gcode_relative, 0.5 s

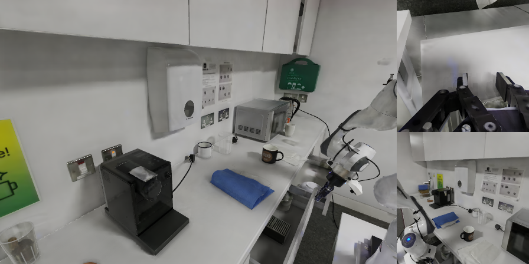R 275 -243 -78, 37 22 -90, 0 97 24, 41. Camera 230 783 594, 60 -72 -35, -76 -64 0

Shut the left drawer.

G91 G1 X47.5 Y0.8 Z-0.7 A-0.5 B-6.0 C-1.4 S39.6
